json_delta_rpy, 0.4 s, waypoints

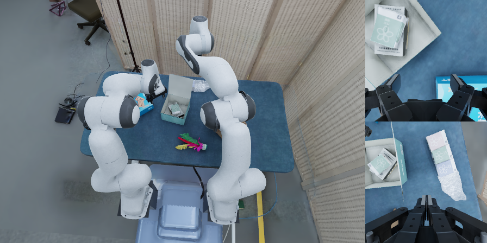R 698 -47 299, -2 3 -100, 94 -33 -3, 1. L 558 178 134, -4 -6 -100, -61 80 -2, 75. Camera -180 -25 1255, 46 2 -89, 6 -100 0

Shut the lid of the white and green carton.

{"right": {"position": {"x": -28.8, "y": 39.9, "z": 3.6}, "rotation": {"roll": -1.7, "pitch": -1.1, "yaw": 11.1}, "grip": 0.00}, "left": {"position": {"x": -0.1, "y": 78.2, "z": -9.5}, "rotation": {"roll": -3.9, "pitch": 3.0, "yaw": 14.8}}}
